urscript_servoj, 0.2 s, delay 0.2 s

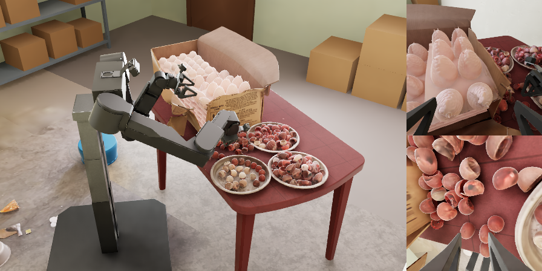R joints -64 10 77 -73 -93 -44 69, 485 42 77, -9 35 -93, 20 -91 -36, 34. L joints 6 -8 6 142 9 2 -80, 360 240 264, 93 1 -37, 0 -100 -1, 99. Camera 172 -1542 1217, 11 82 -56, 99 -13 0
servoj([-1.1112, 0.1786, 1.3421, -1.2737, -1.6266, -0.7632, 1.1979]) # right
rq_move(169) # right
servoj([0.1001, -0.1361, 0.1011, 2.4841, 0.1591, 0.0373, -1.3976]) # left
rq_move(2) # left

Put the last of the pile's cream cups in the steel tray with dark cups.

servoj([-1.1397, 0.0157, 1.3535, -1.1064, -1.6205, -0.7743, 1.1940]) # right
rq_move(166) # right
